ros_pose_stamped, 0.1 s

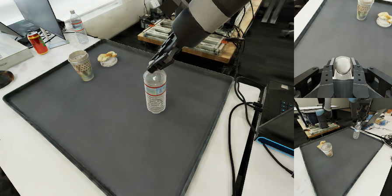R 582 173 216, 20 -61 -77, -95 -31 0, 29. Camera 874 370 454, -53 -43 -73, -57 82 -7
pose: {position: {x: 0.5824, y: 0.1726, z: 0.2161}, orientation: {x: 0.761, y: -0.552, z: 0.277, w: 0.199}}
gripper: {position: 0.0291}

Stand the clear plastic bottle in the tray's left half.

pose: {position: {x: 0.5810, y: 0.1726, z: 0.2133}, orientation: {x: 0.762, y: -0.551, z: 0.275, w: 0.201}}
gripper: {position: 0.0000}
